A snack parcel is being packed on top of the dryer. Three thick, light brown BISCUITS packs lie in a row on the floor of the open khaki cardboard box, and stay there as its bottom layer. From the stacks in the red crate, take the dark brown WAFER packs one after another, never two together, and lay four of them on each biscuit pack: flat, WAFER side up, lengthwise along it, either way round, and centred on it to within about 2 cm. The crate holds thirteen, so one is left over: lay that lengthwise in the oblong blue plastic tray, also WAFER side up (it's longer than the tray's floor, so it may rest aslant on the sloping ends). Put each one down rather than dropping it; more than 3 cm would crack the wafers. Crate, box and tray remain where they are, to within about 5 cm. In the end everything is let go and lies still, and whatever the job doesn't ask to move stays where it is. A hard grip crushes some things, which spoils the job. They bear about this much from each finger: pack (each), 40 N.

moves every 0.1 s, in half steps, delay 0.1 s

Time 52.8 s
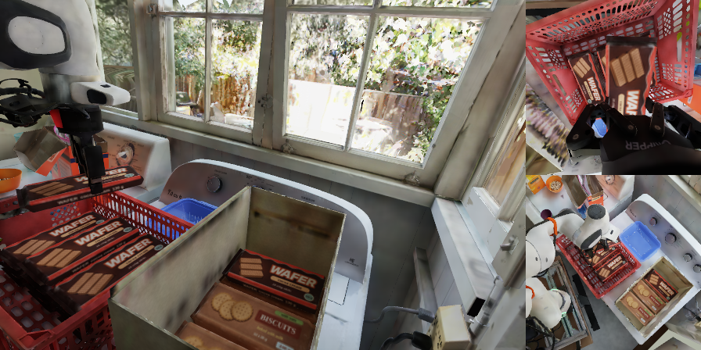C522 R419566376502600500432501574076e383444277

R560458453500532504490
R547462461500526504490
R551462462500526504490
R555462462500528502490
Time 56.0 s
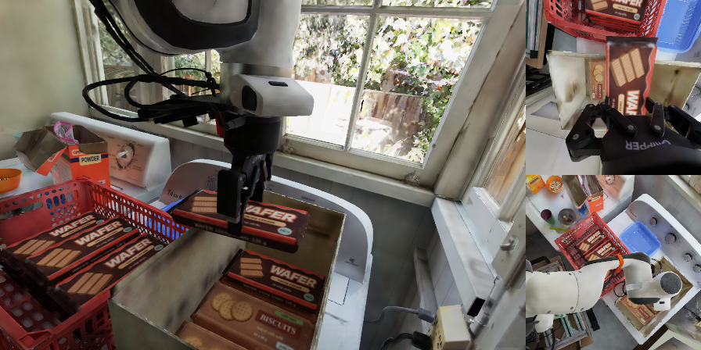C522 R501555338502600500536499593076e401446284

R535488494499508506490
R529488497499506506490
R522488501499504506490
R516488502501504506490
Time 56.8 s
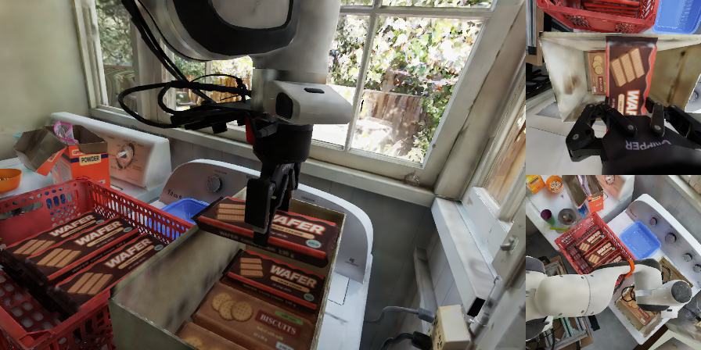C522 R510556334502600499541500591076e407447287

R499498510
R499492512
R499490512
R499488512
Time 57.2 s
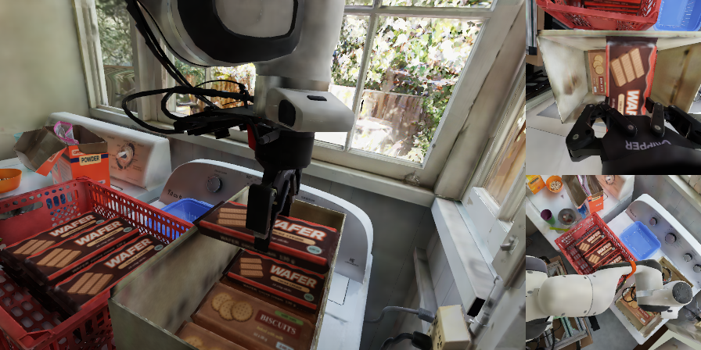C522 R510557334501600498542501591076e408447288

R497490512
R495492507
R495496505
R496500503
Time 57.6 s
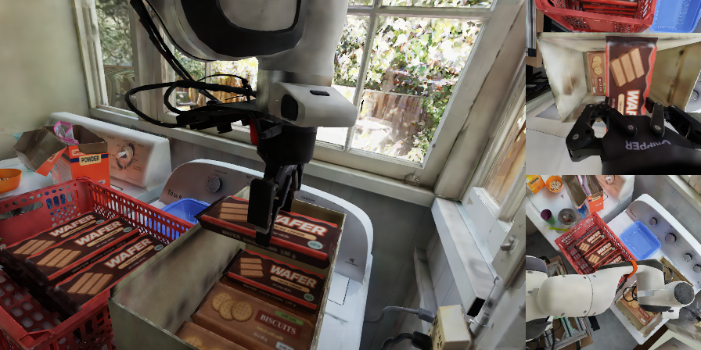C522 R510556335500600500542500591076e408447288

R496502501
hold
hold
hold
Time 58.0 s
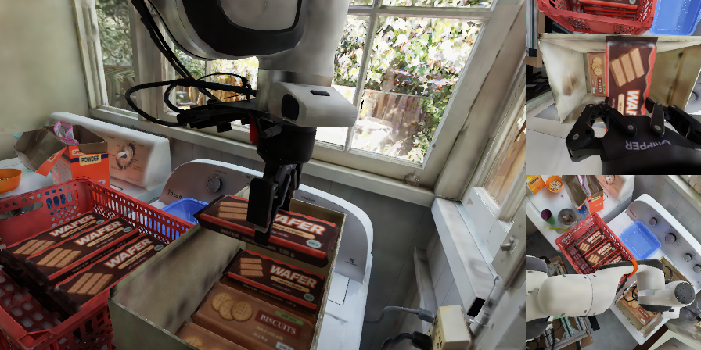C522 R510556335499600500541500591076e408447288

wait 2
R500516500
R502532502
R504560502
R507584505
R509586505
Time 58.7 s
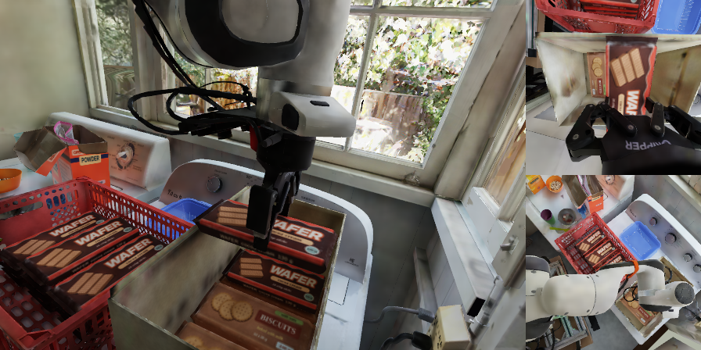C522 R510560335498600500541501591076e410448289

R508594503
R506596503
R504596502
R504600502
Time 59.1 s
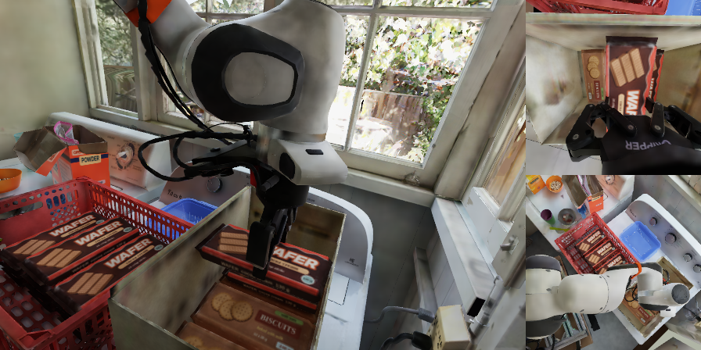C522 R511573336498600499541502591076e416451293

R502600502
R502600500
R500600500
R498600498
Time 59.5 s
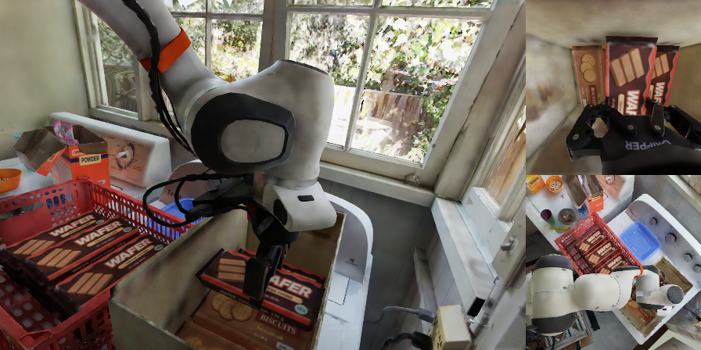C522 R511588336498600499541501591076e422455297

R496584498
R494570497
R494546497
R494528497
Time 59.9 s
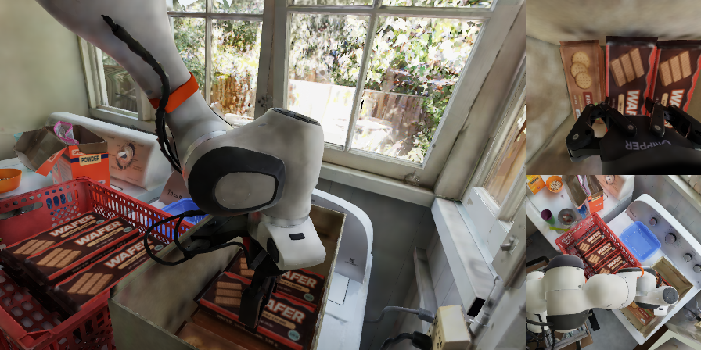C522 R510601336497600499541502591076e428459301

R496514498
R496510498
R496510498
R496512498
R496512498
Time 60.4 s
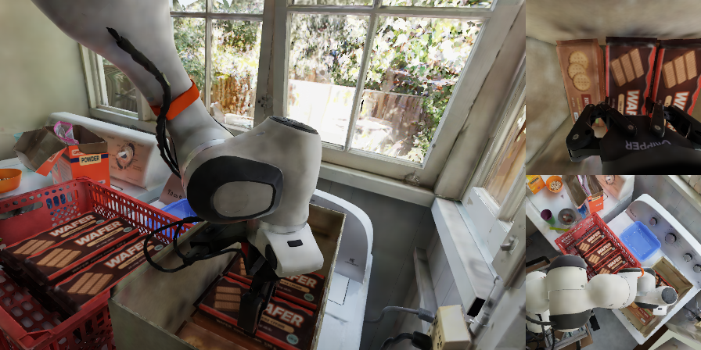C522 R510602336498600500541501591076e429460302

R495512495
R495512495500500496514
R494510497500500496512
R494488497500500496512
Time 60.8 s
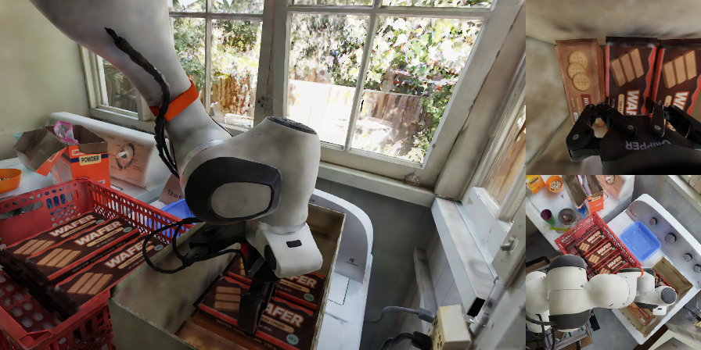C522 R510603336498600500541501591079e429460302

R494462497500500498506
R494414499
R490370499
R476336501498488500500
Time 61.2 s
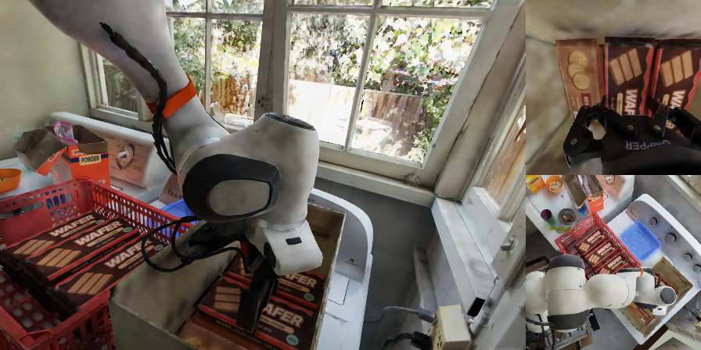C522 R510599336499600501541499591088e427458300

R466318502496476500500
R466362496496480500500
R449372502496470500500
R433380504494460499500
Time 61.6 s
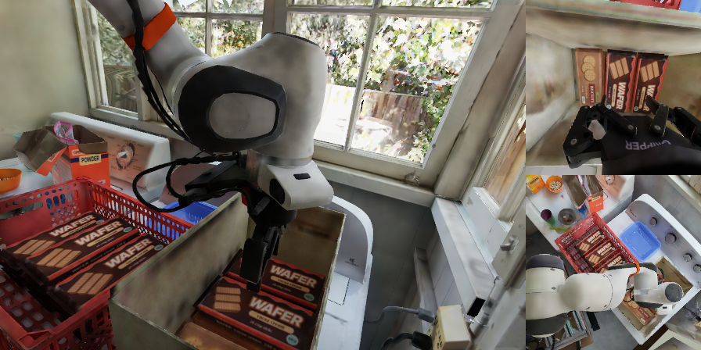C522 R509577339500600502534498594088e416451293

R406382515494450499500
R384380524496444500500
R378400523496450500500
R381422518496456498500
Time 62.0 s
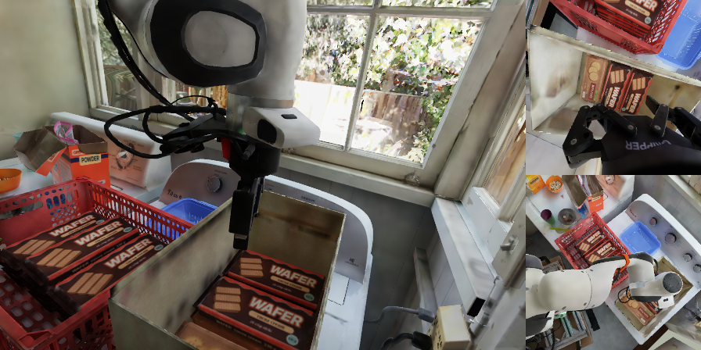C522 R498561344499600502511498599088e404447288

R390444511494460497500
R415464502494470497500
R417474502494470497500
R417478506496470498500
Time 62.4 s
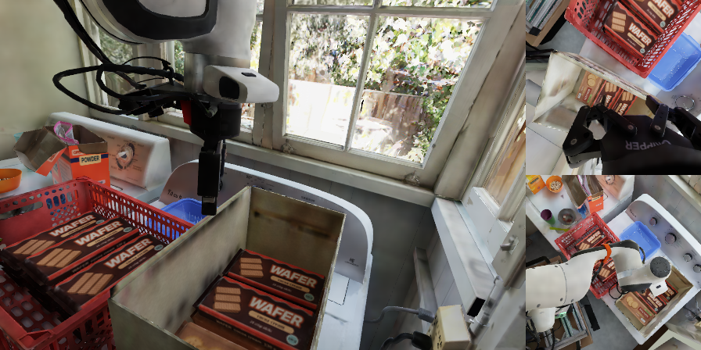C522 R484553349499600502491498600088e393444281

R408478511496466498500
R421478506496474498500
R416482508496472498500
R414484510496470498500
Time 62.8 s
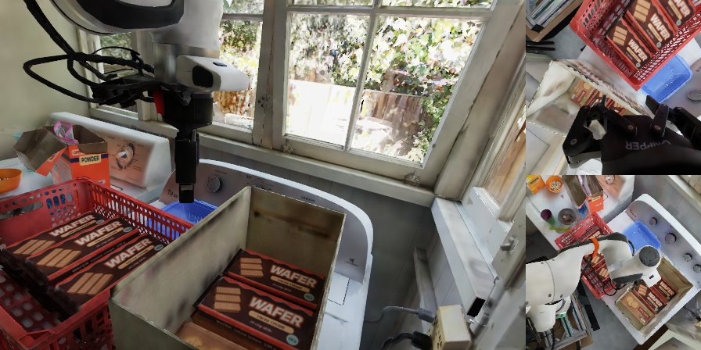C522 R473551353499600501477499597088e388444278

R406488513496468498500
R420490508498474498500
R418494510498474500500
R416496512498472500500
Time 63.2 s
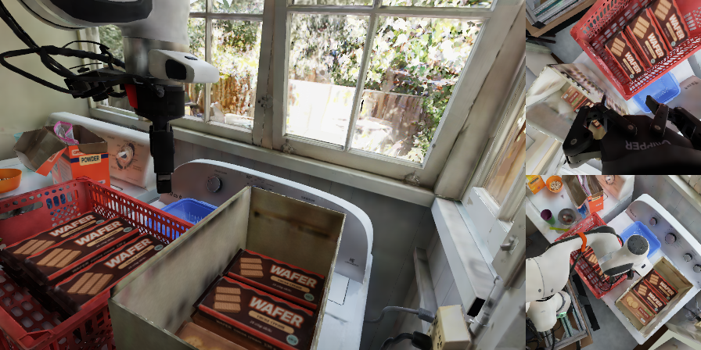C522 R461551357500600500463500593088e383444274

R407500517498468500500
R420498512500474500500
R418504514500474500500
R418510514502472500500
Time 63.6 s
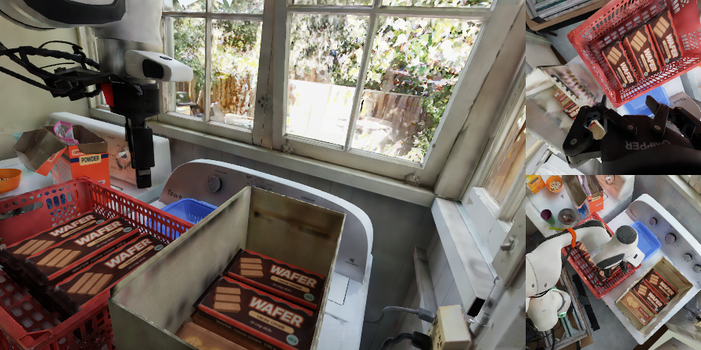C522 R450552360500600499450501586088e381445272

R411516519502468500500
R427512517502474498500
R429522520502474498500
R431530520504472499500
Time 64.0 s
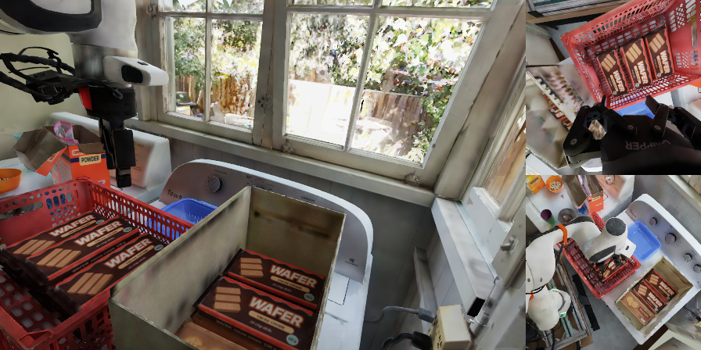C522 R438555364499600498437501578088e379445270

R425540523504468499500
R439536519504474499500
R445546517502474500500
R449558518502472500500
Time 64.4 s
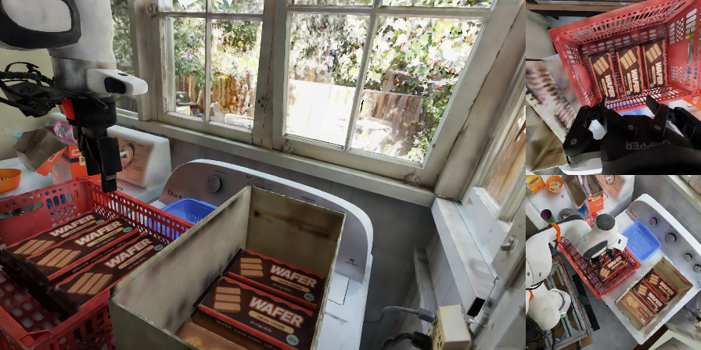C522 R428561367500600499427501568088e380445271

R449570520502468500500
R457562519502474500500
R464568516502480500500
R472574515502484500500
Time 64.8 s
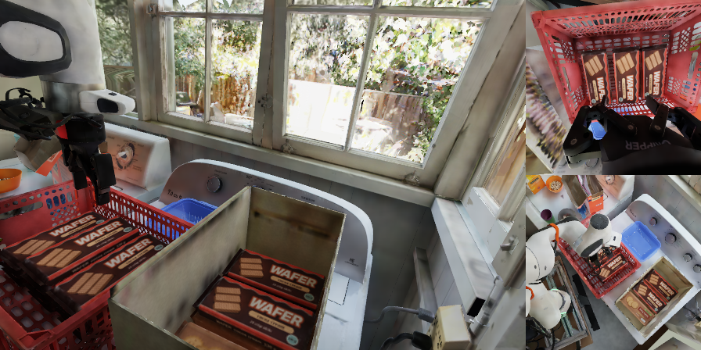C522 R422570369500600499418501557088e382444275

R474582513502484500500
R479572509502488500500
R483566508500492500500
R489556507
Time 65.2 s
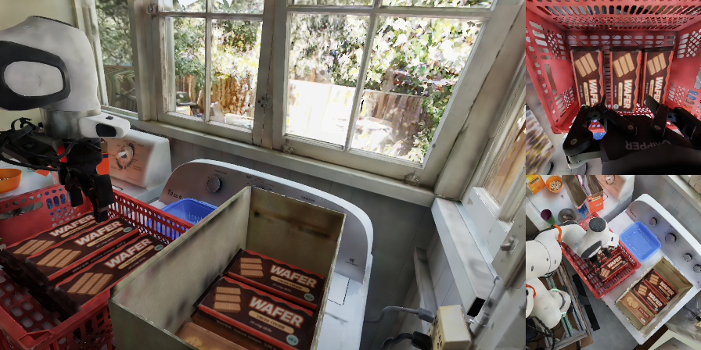C522 R418581370500600500414500552088e386444282

R495548507
R497542506
R500536504
R500524504
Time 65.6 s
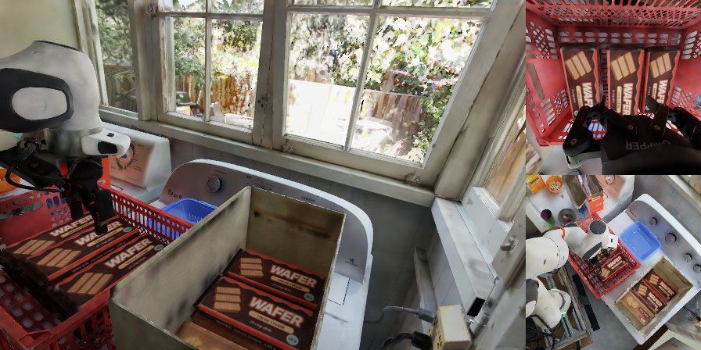C522 R417589371499600499414499551088e389445289

R502518502
R502514502
R502514502
R504516502
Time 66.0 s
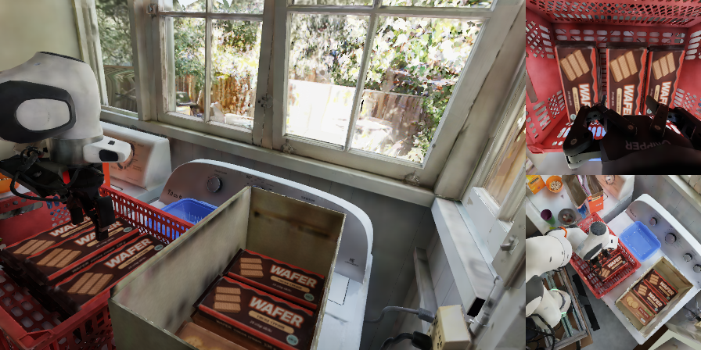C522 R417592371498600499413499550088e391446292

R504518500
R504514500
R504510500
R504504500
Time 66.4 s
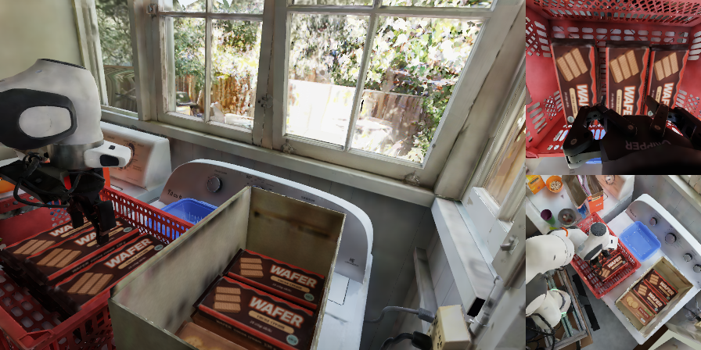C522 R417595371498600499413499549088e393446294

R506500501
R506498501
R506496501
R504496500
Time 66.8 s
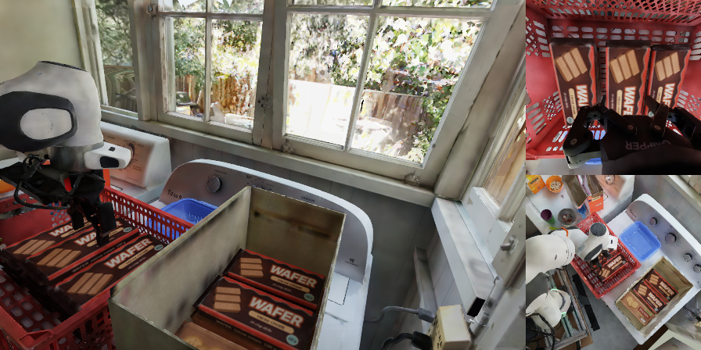C522 R417596371499600499413499549088e393446295

R502498498
hold
hold
hold
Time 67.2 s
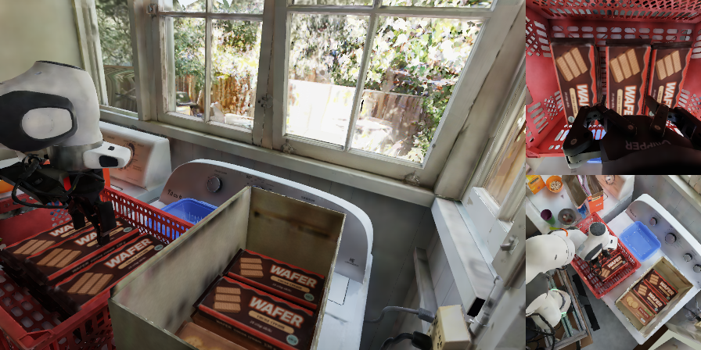C522 R417596371500600499414500550088e393446295

hold
hold
hold
hold
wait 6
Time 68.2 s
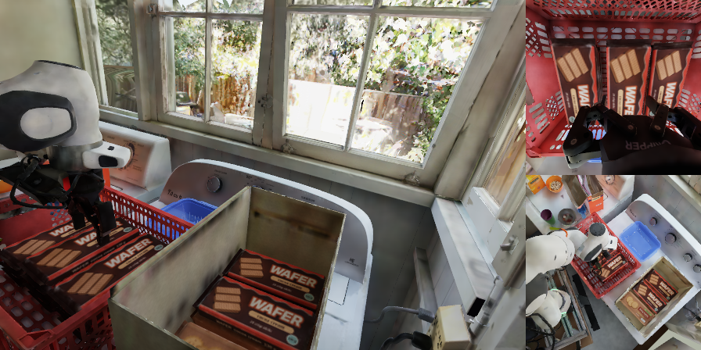C522 R417595371500600500414500551088e393446295

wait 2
R500506502500498500500
R500512502500496500500
R501520504
R500528504
R500532504
R500532504
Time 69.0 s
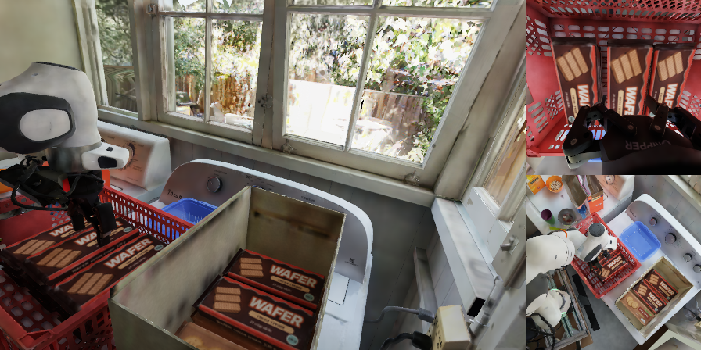C522 R417596371501600500413501549088e393446295

R500528504
R500524504
R499518506
R499516506
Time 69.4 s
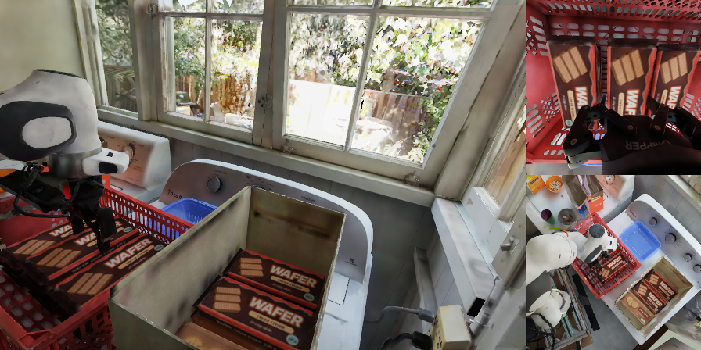C522 R417599370501600500412501548088e394447297

R501514506
R501514506
R501514506
R501514506
R499512506500502502460
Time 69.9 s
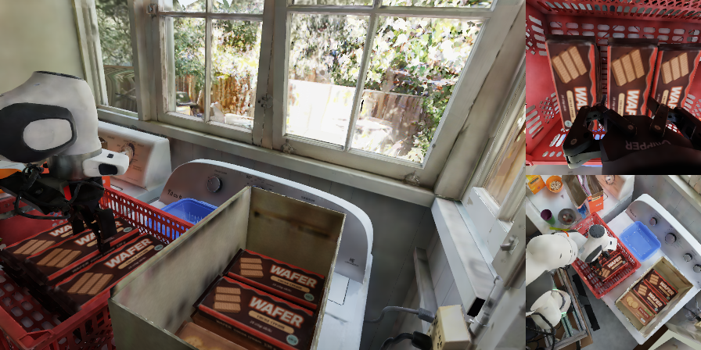C522 R417599370501600500412501548088e395447298

R499510506500502502460
R501490506500502502460
R501470504500502502460
R501430504500506502460
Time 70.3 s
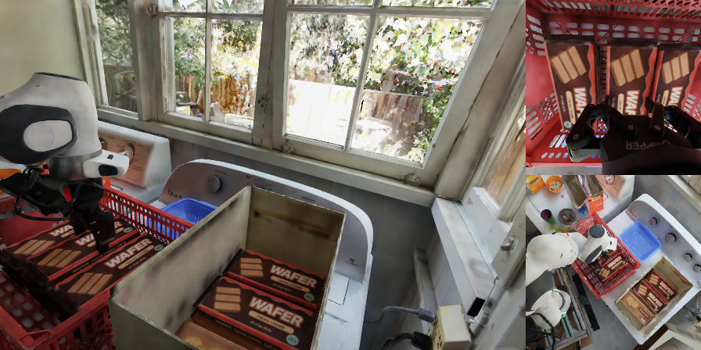C522 R417600371501600500412501548076e395447297

R504390502498508502460
R511350493498520500490
R516328486500532498490
R528324471500544498490
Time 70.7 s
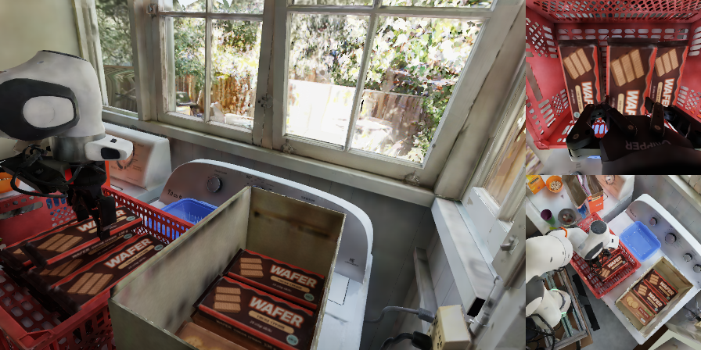C522 R419589371501600499416501554075e390445290

R540330456500550498490
R557350443500554500490
R571364434498556500490
R573394434498552502490
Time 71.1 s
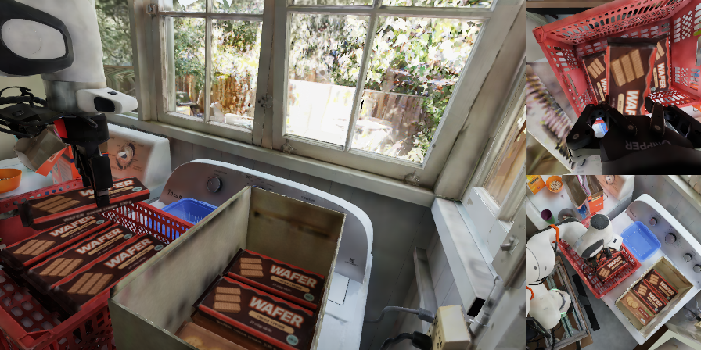C522 R427566367503600498431504573075e381445273

R570416438498546502490
R565432444498540502490
R543454461498526502490
R545460459496526500490
